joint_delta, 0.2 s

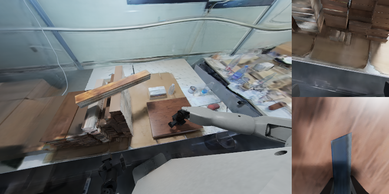R joints 11 -66 29 116 32 -29 67, 320 -348 75, 0 -3 -100, 99 13 0, 17. L joints -51 7 -2 -140 4 44 -2, 275 202 181, 70 -6 -71, -9 -100 0, 89. Torso joints -38. Base. Head -25 52. Camera 179 26 825, 57 -26 -78, -42 -91 0

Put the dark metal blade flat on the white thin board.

R503493497508497495500483 B500500500 E500500
